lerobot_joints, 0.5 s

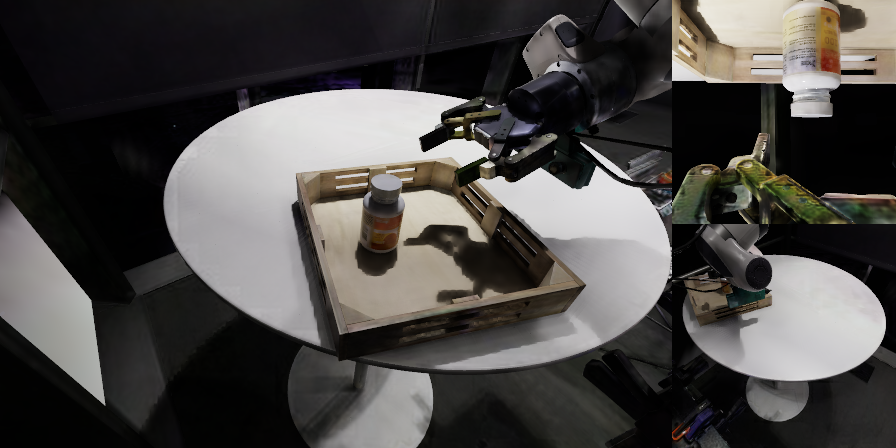R joints 30 26 -27 -131 104 111 -146, 555 222 131, 28 88 -39, -95 31 2, 88. Camera 320 521 324, 65 -42 -64, -53 -85 2
{"j1.pos": 29.8, "j2.pos": 25.9, "j3.pos": -26.7, "j4.pos": -130.5, "j5.pos": 103.7, "j6.pos": 110.9, "j7.pos": -146.4, "grip.pos": 100}

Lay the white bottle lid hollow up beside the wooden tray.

{"j1.pos": 28.6, "j2.pos": 26.4, "j3.pos": -25.8, "j4.pos": -129.9, "j5.pos": 104.7, "j6.pos": 110.2, "j7.pos": -147.9, "grip.pos": 100}
